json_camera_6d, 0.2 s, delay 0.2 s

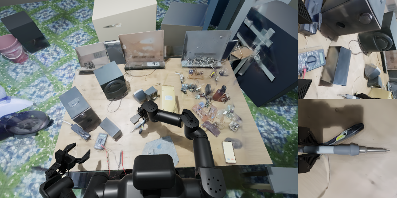R -30 172 1225, 4 47 88, -67 -64 37, 18. L -441 321 998, 30 -38 88, 93 33 -17, 108. Camera 1182, 0 -49 -87
{"right": {"position": [-0.030, 0.172, 1.225], "rotation": [-0.739, 0.607, -0.291, -0.672, -0.642, 0.369], "gripper": 0.018}, "left": {"position": [-0.441, 0.321, 0.998], "rotation": [0.227, -0.864, -0.449, 0.927, 0.333, -0.172], "gripper": 0.108}}

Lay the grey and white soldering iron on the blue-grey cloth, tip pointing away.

{"right": {"position": [-0.031, 0.155, 1.200], "rotation": [-0.740, 0.606, -0.292, -0.672, -0.645, 0.364], "gripper": 0.003}, "left": {"position": [-0.441, 0.321, 0.998], "rotation": [0.227, -0.864, -0.449, 0.927, 0.333, -0.172], "gripper": 0.108}}
